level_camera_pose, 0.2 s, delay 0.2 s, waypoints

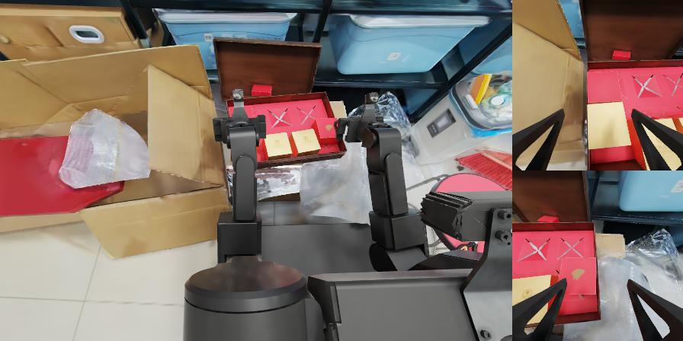R 314 603 411, -10 67 73, 99 5 9, 91. L -42 574 389, -11 68 73, 99 3 11, 99. Camera 1091, 2 93 38, 100 -2 0
R579651353490567573599505509091 L490643347489568573599503511099

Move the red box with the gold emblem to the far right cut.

R571653355488574567599506511091 L491645352488576564599504514099
